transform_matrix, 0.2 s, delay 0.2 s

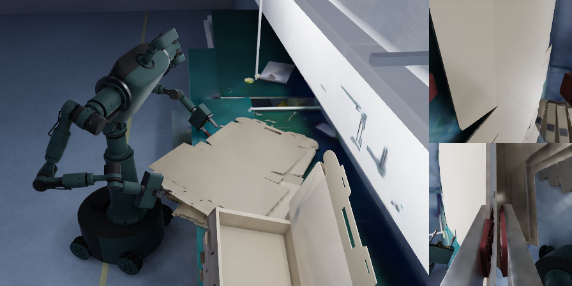R 254 -257 73, 51 67 -54, -17 -53 -83, 4. L 256 309 60, 81 -27 -52, 50 -16 85, 86. Camera 910 -1477 1277, -28 78 -56, 94 34 0
right matrix: 0.845 -0.175 0.506 0.254 -0.514 -0.532 0.673 -0.257 0.152 -0.829 -0.539 0.073; gripper: 0.004
left matrix: 0.315 0.496 0.809 0.256 0.949 -0.164 -0.269 0.309 -0.001 0.853 -0.522 0.060; gripper: 0.086

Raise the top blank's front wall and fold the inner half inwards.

right matrix: 0.845 -0.173 0.506 0.254 -0.513 -0.532 0.674 -0.256 0.152 -0.829 -0.538 0.073; gripper: 0.000
left matrix: 0.323 0.498 0.805 0.276 0.946 -0.163 -0.279 0.303 -0.008 0.852 -0.524 0.065
